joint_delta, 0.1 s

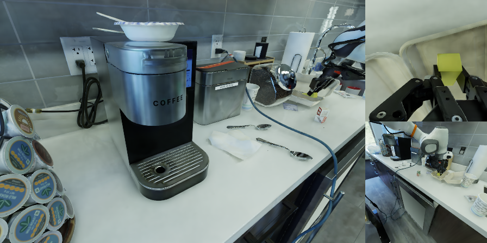R joints -35 48 2 -72 14 136 -29, 706 -432 58, 35 -2 -94, 23 97 7, 29. Camera 347 617 367, 73 -48 -49, -55 -84 1

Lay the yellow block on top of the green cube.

R523368491333491526523471
